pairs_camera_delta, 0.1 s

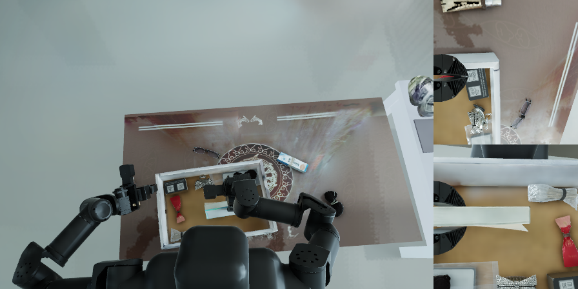R 56 262 1319, -9 54 83, -15 -84 53, 26. L -270 186 1322, 32 -7 95, 93 -16 -32, 0. Camera 1470, -1 -34 -94

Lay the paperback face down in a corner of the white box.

R: position x=+20 y=+19 z=-6 rotation rx=-2.9 ry=+0.6 rz=-0.2 grip=-26 | L: position x=+0 y=+0 z=+0
